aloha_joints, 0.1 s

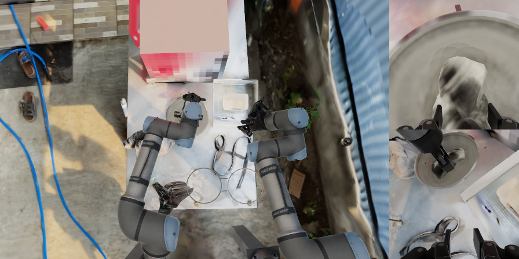R joints -86 -114 -89 -57 122 -40, 671 -299 211, 13 54 -83, 74 -61 -28, 32. L joints -111 -148 -46 -72 98 -7, 769 -52 54, 13 10 -99, -24 -96 -12, 58. Camera 465 -54 1468, 16 -2 -99, -11 -99 0
[-1.941, -2.581, -0.801, -1.250, 1.707, -0.122, 0.66, -1.506, -1.982, -1.554, -0.989, 2.130, -0.702, 0.37]

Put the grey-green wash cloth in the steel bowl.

[-1.941, -2.604, -0.828, -1.194, 1.708, -0.122, 0.85, -1.506, -1.982, -1.554, -0.989, 2.130, -0.702, 0.37]
